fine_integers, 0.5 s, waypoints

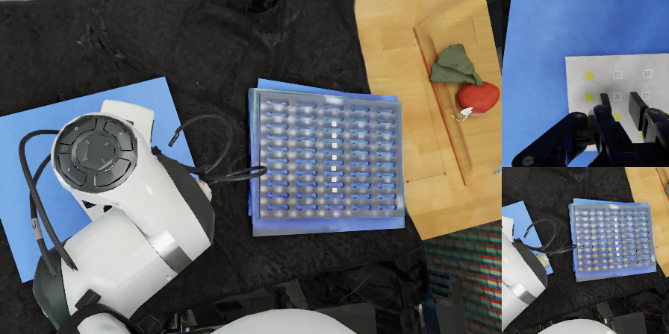R 474 278 40, 0 0 -100, -63 77 0, 21. Camera 448 238 720, 10 -25 -96, 5 -96 26
47446,27812,4017,10564,-29545,40,2088

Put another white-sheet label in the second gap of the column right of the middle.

47450,27874,2662,10583,-29523,9,2100
